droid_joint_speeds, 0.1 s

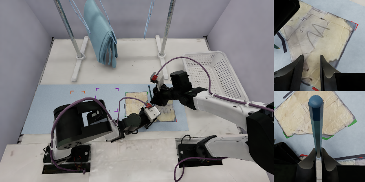R joints 25 85 36 -2 -35 -15, 248 -92 59, 23 73 -64, 83 -49 -26, 7. L joints -70 120 33 72 -10 -3, 182 -109 22, 49 -83 -26, -86 -51 1, 24. Camera -10 7 692, 44 -3 -90, -1 -100 3

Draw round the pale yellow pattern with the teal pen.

[0.00, 0.09, 0.03, -0.01, 0.00, 0.01, 1.00, -0.02, 0.02, 0.01, 0.01, -0.02, -0.01, 0.74]
